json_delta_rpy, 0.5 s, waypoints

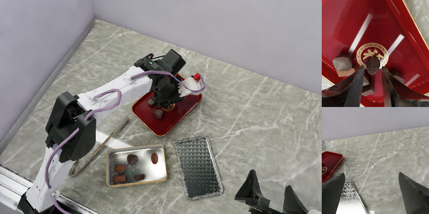R 308 -219 232, 100 5 0, 5 -98 -18, 89. L 484 121 34, 20 -30 -93, -85 -53 -1, 31. Camera 167 -7 773, 36 17 -92, 41 -91 -1

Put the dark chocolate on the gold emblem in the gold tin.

{"right": {"position": {"x": 0.0, "y": 0.0, "z": 0.1}, "rotation": {"roll": 0.0, "pitch": -0.1, "yaw": 0.0}}, "left": {"position": {"x": -6.0, "y": 0.8, "z": -31.8}, "rotation": {"roll": 1.1, "pitch": 3.1, "yaw": 0.1}, "grip": 0.15}}
